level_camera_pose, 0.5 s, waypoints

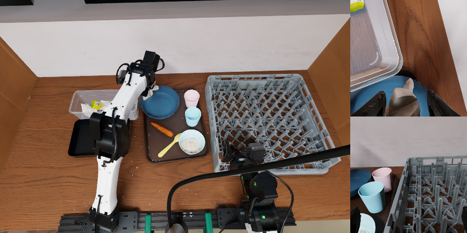R 225 649 263, -12 8 99, 99 7 12, 91. L -174 686 558, -35 81 47, 25 -41 88, 37. Camera 849, -1 87 50, 100 1 0
R556662316488508599599507512091 L456672390465581547525459588037

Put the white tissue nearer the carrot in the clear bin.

L432673386467589530516474595030
